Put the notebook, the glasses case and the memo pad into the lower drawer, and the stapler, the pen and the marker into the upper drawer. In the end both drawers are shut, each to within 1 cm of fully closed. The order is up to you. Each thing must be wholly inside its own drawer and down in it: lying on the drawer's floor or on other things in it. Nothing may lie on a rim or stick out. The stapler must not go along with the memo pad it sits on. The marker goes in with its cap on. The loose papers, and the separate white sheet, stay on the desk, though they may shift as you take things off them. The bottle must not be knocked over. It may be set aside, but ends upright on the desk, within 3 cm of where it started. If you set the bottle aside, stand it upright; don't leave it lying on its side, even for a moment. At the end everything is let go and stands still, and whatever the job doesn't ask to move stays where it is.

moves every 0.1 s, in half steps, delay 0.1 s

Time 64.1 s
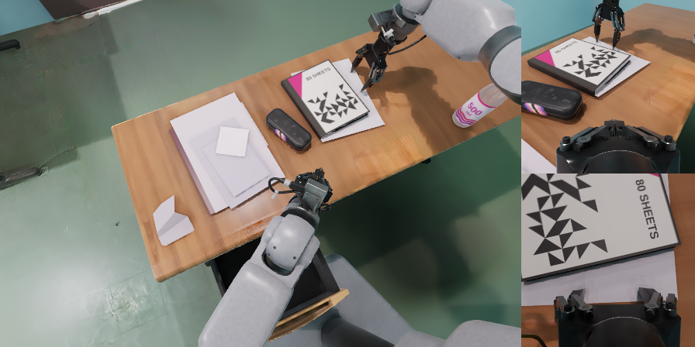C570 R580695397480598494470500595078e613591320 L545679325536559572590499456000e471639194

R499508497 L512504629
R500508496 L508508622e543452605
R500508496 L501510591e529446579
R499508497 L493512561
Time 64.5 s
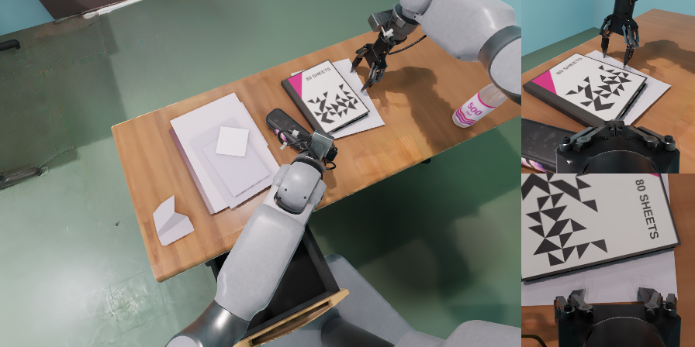C570 R580695397480598494470500595078e613591320 L549679347537559572590499455000e477633212

R499508497 L493510528
R500508496 L495506509
R500508496
R499508497
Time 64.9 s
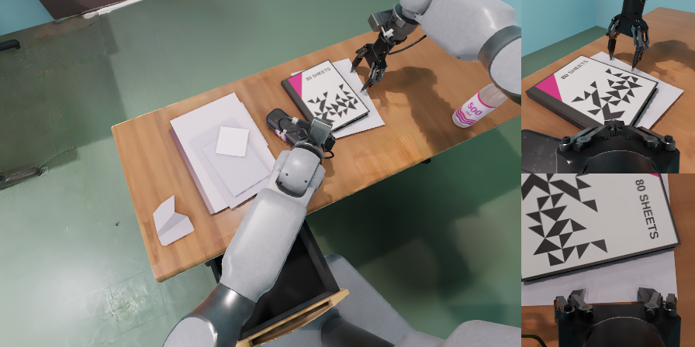C570 R580695397480598494470500595078e613591320 L548680352535560572590500456000e480629218

R499508497
R500508496
R500508496
R499508497
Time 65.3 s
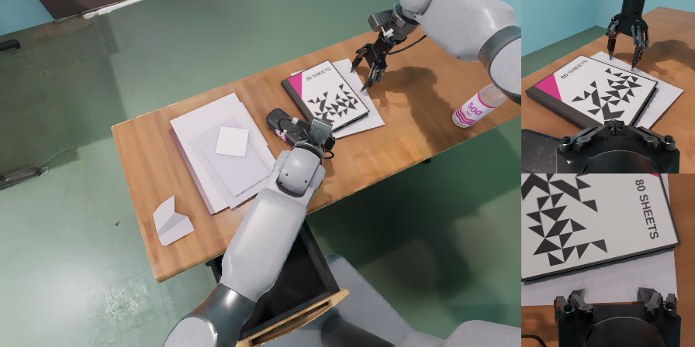C570 R580695397480598494470500595078e613591320 L548680352535560572590500456000e480629218

R499508497
R500508496
R500508496
R499508497
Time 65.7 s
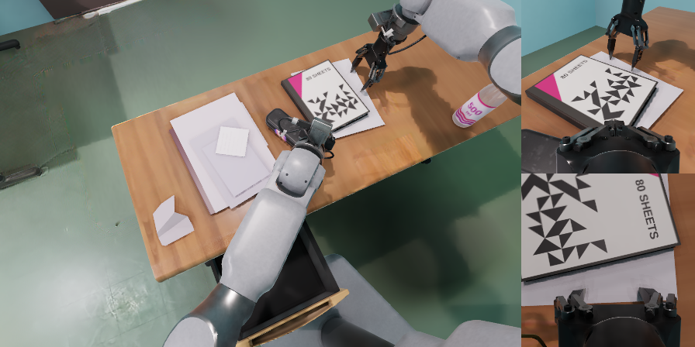C570 R580695397480598494470500595078e613591320 L548680352535560572590500456000e480629218

R500508496
R500508496
R500508496498498499500 L502512508
R500510496497498498500 L504522516
R500510496 L507532520e513484521
R502510497 L507536520e514482524
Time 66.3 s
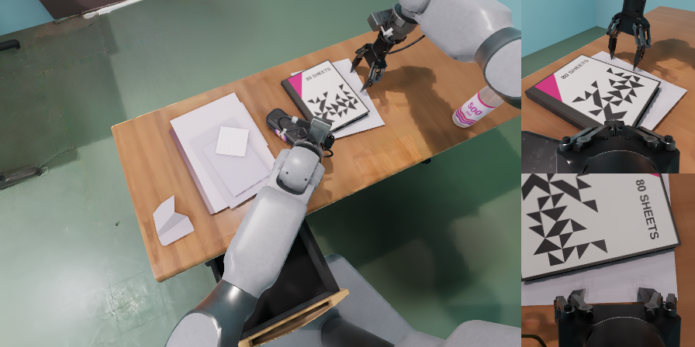C570 R580695397481598493469501595078e612593320 L548683355536559572590500456000e482629219

R500510496 L498532512
R500510496 L498524503
R500510496 L502520501
R500510496 L504522500e503494506
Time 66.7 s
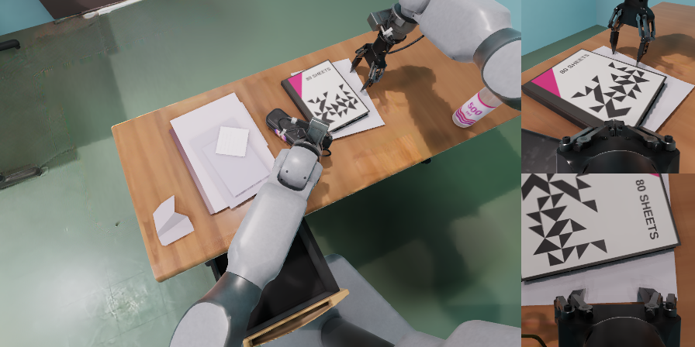C570 R580695397481598493469501595078e612593320 L548688357535559572590500456000e483627222

R500510496 L513514485e494492499
R500510496 L519512467499502502500
R501510494 L530512455
R501510494 L536512449498504499500
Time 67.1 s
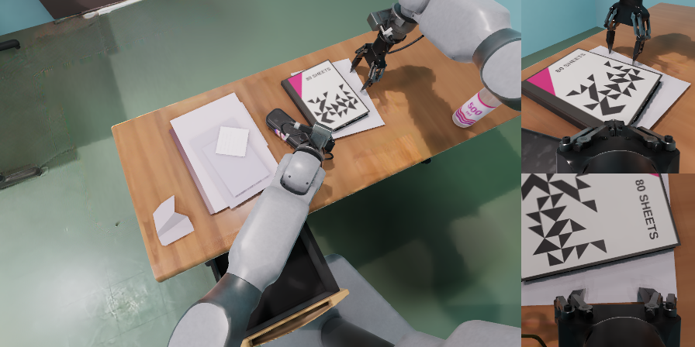C570 R580695397481598493469501595078e611593320 L550688355535558573590501456000e482626221

R500510496 L542512446498506499500
R500510496 L540512447498506499500e486500485
R501510494 L536506454e488496489
R501510494 L529500461
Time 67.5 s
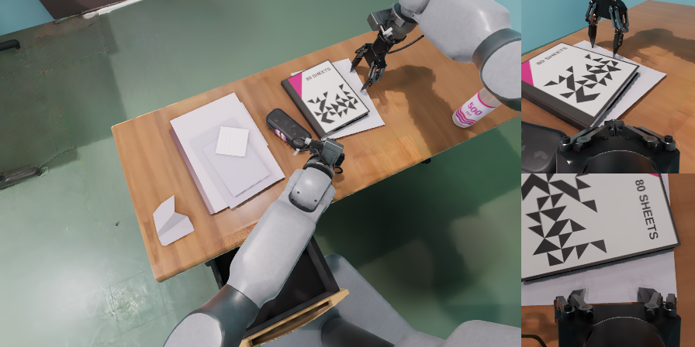C570 R580695398481598493469501595078e611593320 L557690345537559572589500454000e480628218

R501510494 L520498477
R501510494 L510502490
R501510494 L502504497
R501510494 L499504497
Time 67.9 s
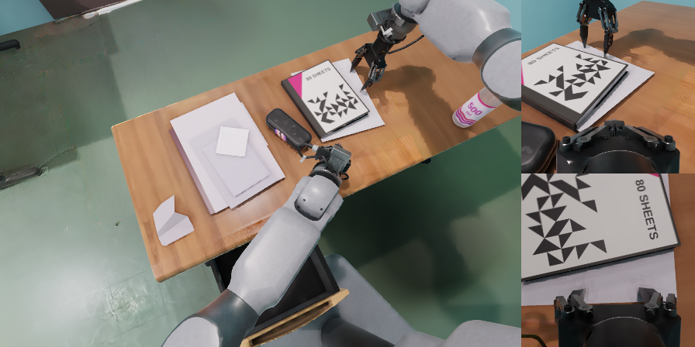C570 R580695398481598493469501595078e612593320 L560690342538558572588501453000e478628217

R500510496
R500510496
R501510494
R501510494
R501510494
